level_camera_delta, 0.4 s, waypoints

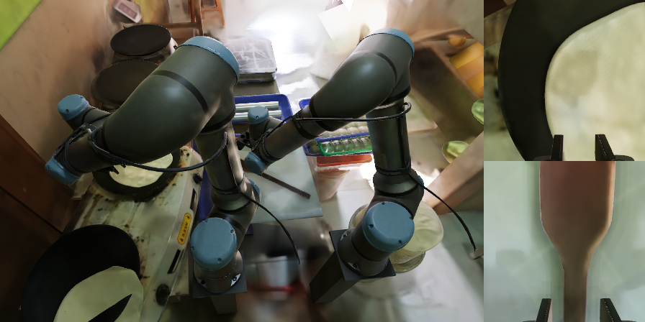R 84 965 687, 9 100 -5, 49 0 87, 40. L -448 804 582, 2 100 7, 56 -7 82, 28. Camera 1013, 0 80 61, 100 0 0

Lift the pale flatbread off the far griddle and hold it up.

R507499499494497499499 L500500500500500500499
